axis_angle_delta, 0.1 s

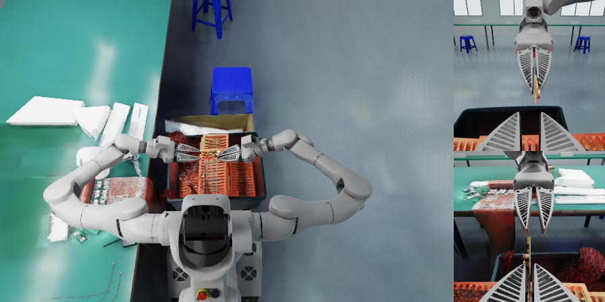R 394 -37 82, -1 89 -46, 100 0 -2, 7. L 403 68 88, 0 -94 -33, -100 0 0, 23. Camera -178 -40 1203, 48 -2 -88, -2 -100 2

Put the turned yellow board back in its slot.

right position: 1.7 1.2 -1.5; rotation: -1.00 -0.02 0.04 11.6; gripper: 0.0
left position: 2.3 1.6 -1.8; rotation: 1.00 0.03 0.00 7.0; gripper: 2.4
